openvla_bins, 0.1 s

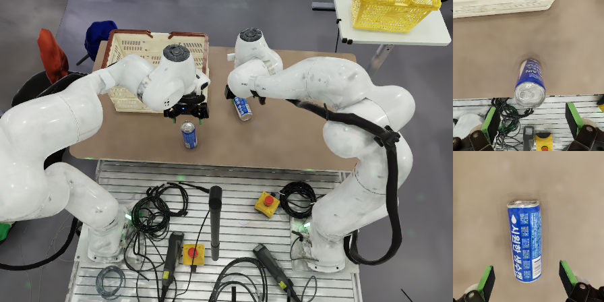R 67 -209 1264, -2 43 90, 95 -28 15, 87. L -137 -104 1113, -2 43 90, 100 3 1, 88. Camera 1130, 2 -43 -90

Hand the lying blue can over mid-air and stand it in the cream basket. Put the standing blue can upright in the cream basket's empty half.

129 131 135 128 128 128 255 127 130 133 128 128 128 255
